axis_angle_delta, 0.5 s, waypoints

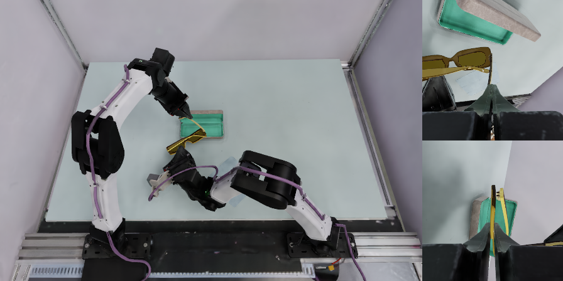R 307 128 62, 81 52 -28, 23 16 96, 4. L 390 95 156, 17 -36 -92, 54 -74 39, 0. Camera -177 0 950, 51 2 -86, 0 -100 -2

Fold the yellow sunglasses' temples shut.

right position: 0.0 0.0 0.0; rotation: -0.82 -0.53 0.20 0.1; gripper: 0.0
left position: -2.6 2.2 -3.3; rotation: -0.30 -0.90 -0.32 5.2
